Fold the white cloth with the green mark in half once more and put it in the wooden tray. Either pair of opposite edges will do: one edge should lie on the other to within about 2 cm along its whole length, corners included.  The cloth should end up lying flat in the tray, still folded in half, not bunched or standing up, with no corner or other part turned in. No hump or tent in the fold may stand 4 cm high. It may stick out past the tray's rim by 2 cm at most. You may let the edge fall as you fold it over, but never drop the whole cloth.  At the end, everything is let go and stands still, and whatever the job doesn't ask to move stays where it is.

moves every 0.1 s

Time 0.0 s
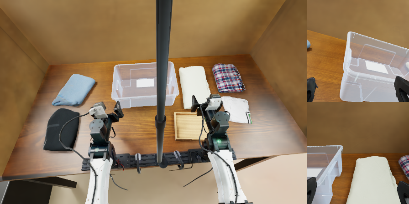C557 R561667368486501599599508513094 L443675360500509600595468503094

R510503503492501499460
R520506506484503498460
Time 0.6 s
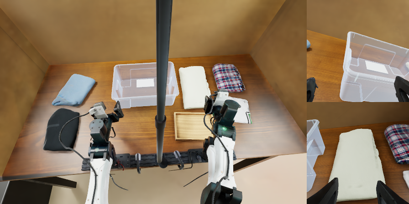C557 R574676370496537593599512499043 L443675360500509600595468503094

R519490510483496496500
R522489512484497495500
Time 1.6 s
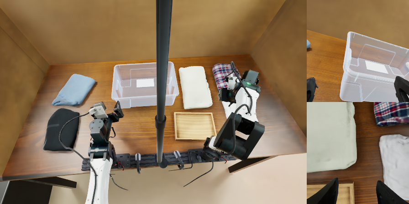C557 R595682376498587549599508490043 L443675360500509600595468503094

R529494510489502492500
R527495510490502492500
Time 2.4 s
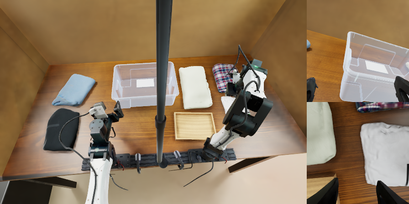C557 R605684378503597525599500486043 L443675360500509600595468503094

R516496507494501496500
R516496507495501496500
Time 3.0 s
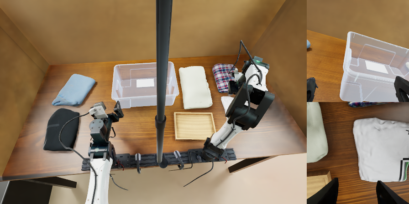C557 R609684379505598517599497485043 L443675360500509600595468503094

R507495504
R507495504
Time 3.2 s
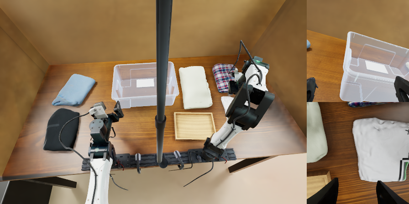C557 R609684379506598517599497485043 L443675360500509600595468503094

R506495504
R505496503
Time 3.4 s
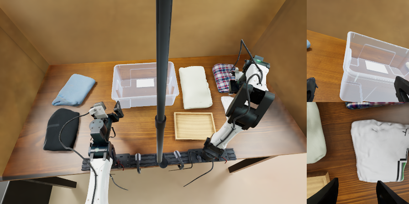C557 R610683380507598517599496485043 L443675360500509600595468503094

R503498502
R502499501
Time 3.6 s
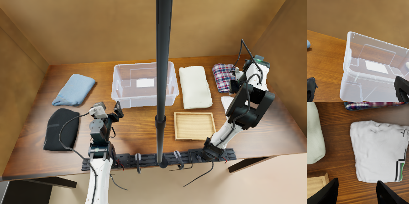C557 R610683380507598517599495485043 L443675360500509600595468503094

hold
hold
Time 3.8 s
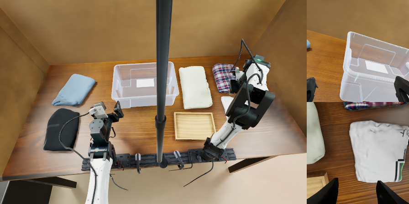C557 R611683380507598517599495485043 L443675360500509600595468503094

hold
R500515498496500501500
R500530496493500503500
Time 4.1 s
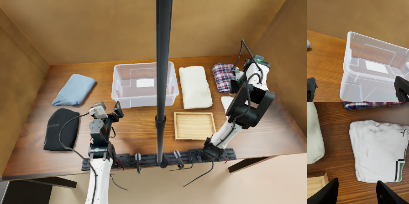C557 R611684380507598517599495485043 L443675360500509600595468503094

R500543494490500504500
R498536493492500504500
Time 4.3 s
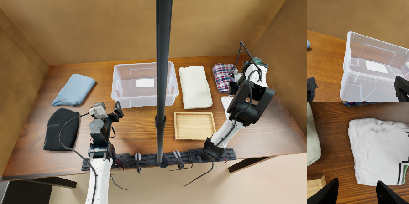C557 R611690380505599511599497486043 L443675360500509600595468503094

R496539489491500504500
R497541490491500504500
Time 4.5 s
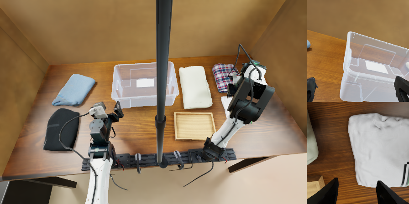C557 R612695380503600508599498486043 L443675360500509600595468503094

R497549488488500505500
R496540488490500505500
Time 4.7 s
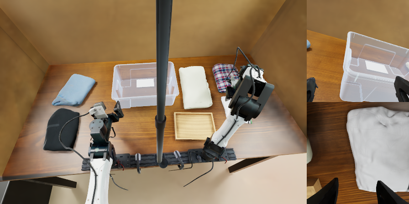C557 R612702379501600502599500486043 L443675360500509600595468503094

R496535490494500503500
R497530493
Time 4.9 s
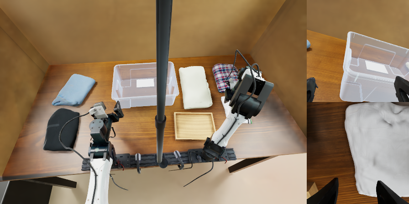C557 R612706379500600502599500486043 L443675360500509600595468503094

R495531492
R494529489496500502500
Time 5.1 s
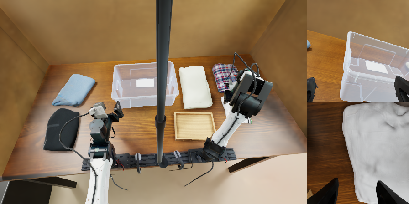C557 R612710379500600501599500486043 L443675360500509600595468503094

R494525489496500502500
R495521491497500501500
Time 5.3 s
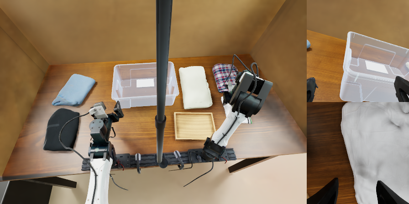C557 R612713379500600501599500486043 L443675360500509600595468503094

R495520491
R494517491497500501500
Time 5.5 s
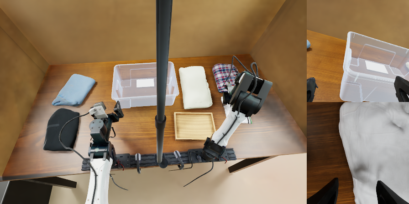C557 R612715379500600501599500486043 L443675360500509600595468503094

R494517491497500502500
R494517492
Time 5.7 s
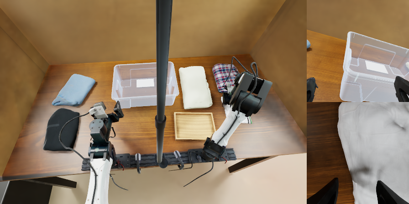C557 R612716379500600501599500486043 L443675360500509600595468503094

R494518491
R493516490497500502500
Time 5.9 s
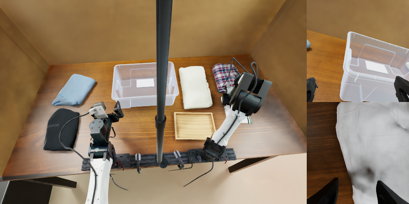C557 R612717379500600501599500486043 L443675360500509600595468503094

R494512490
R494510491
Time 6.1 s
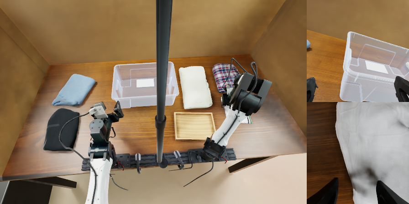C557 R612718379500600500599500486043 L443675360500509600595468503094

R494509492
R494509492
R494509492
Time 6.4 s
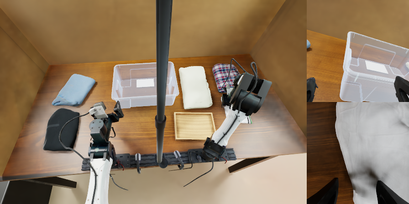C557 R612718379500600500599500486043 L443675360500509600595468503094

R495507493
R495507493
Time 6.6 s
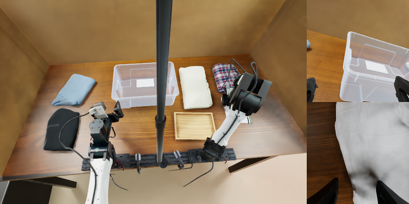C557 R612719379500600500599500486043 L443675360500509600595468503094

R495506493
R495506493
R495506493
R495506493
R495506493
R495506493
R495506493
R495506493
R495505493498500501460
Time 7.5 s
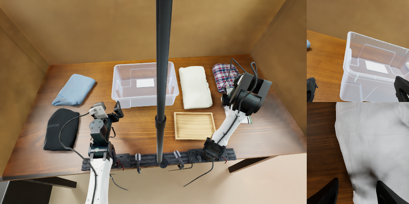C557 R613718379501600500599499485031 L443675360500509600595468503094

R495504493498500501460
R491505493498500504481
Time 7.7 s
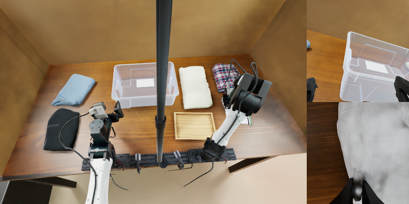C557 R613719378502600500599498485008 L443675360500509600595468503094

R493504495498500503493
R494504495499499502492
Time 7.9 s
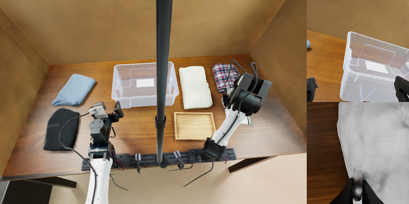C557 R613719378502600500599498485008 L443675360500509600595468503094

R494504496499499502492
R494503495498499502493
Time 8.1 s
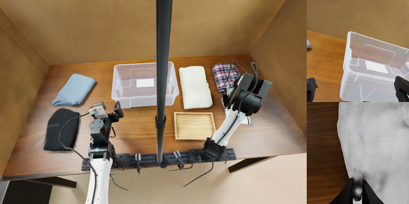C557 R613719378502600500599498486008 L443675360500509600595468503094

R494503495
R495503497
R496503496
R496503496
R496503497
R496503497
R496502497
R496503497
R496503497
R496503497
R496503496
R495485488499498502492
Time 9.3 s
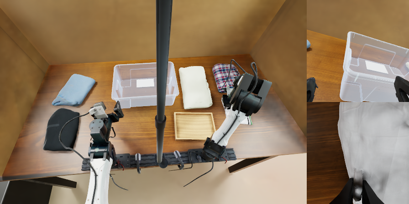C557 R612719377501600500599499486008 L443675360500509600595468503094

R493468479499495502492
R491454474500492501493
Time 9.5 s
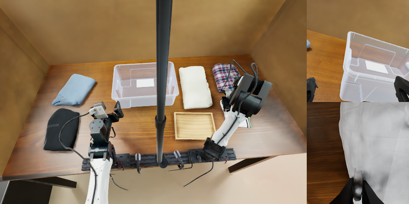C557 R608717371496600493599503489008 L443675360500509600595468503094

R498442482506491498492
R496443486509486496492
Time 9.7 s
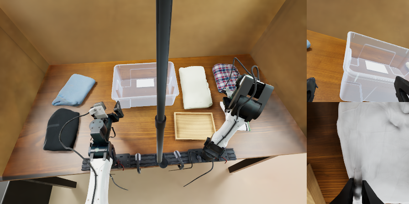C557 R607709366496600493600503493008 L443675360500509600595468503094

R490451483509481496492
R483461480507477497492
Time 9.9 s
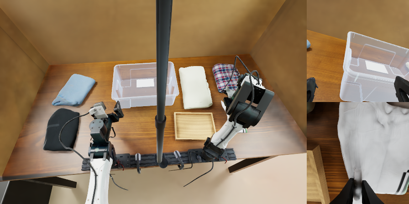C557 R604703361497600494600503502008 L443675360500509600595468503094

R480467479506475498492
R486474488507480497492
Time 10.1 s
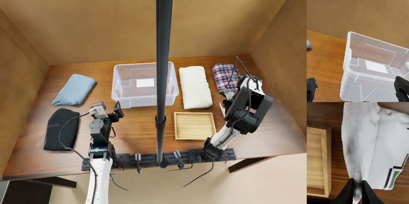C557 R601700356497600493599504513008 L443675360500509600595468503094

R484475489507478497492
R479474486506476498493
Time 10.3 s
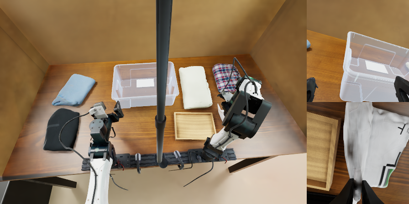C557 R597698353497600493597504523008 L443675360500509600595468503094

R484477491506481498493
R485479496508479497492
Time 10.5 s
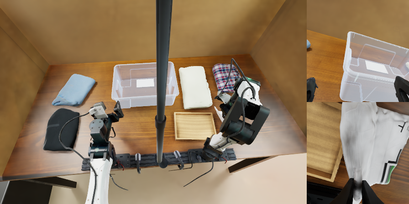C557 R594696350498600494595504532008 L443675360500509600595468503094

R482481497507477498493
R477482496506473498492
